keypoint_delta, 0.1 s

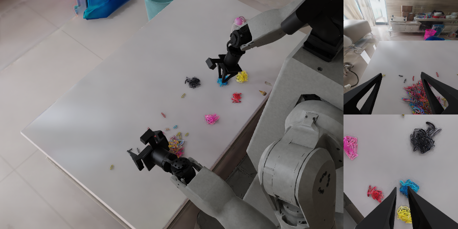R 218 1164 891, -23 96 -18, -31 10 95, 24. L -111 1050 525, -69 36 62, 66 -2 75, 89. Camera 1209, 0 85 52, 100 0 0

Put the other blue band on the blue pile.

R479487482503499495496499502 L501499502497501496503500503
